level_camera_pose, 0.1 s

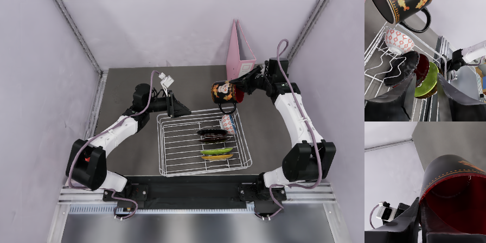R 194 664 555, -57 48 67, 35 87 -33, 5. L -2 698 440, 98 10 18, 20 -66 -73, 33. Camera 964, -3 88 48, 100 3 0
R548666389443548567535587467005 L499675360598510518520434427033

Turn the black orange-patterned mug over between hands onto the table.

R567672388442560555569572494000 L506690355593535491512448416032
